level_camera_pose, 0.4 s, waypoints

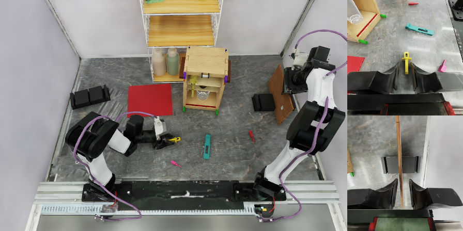R 470 811 583, 1 86 50, 100 0 -1, 34. L -34 937 417, 94 30 17, 17 0 -98, 31. Camera 955, -2 87 50, 100 3 0
R618703396501586550600500499034 L491734354594530517517500402031

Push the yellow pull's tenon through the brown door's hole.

R617706396499588548600501500034 L491734354594530518518500402032
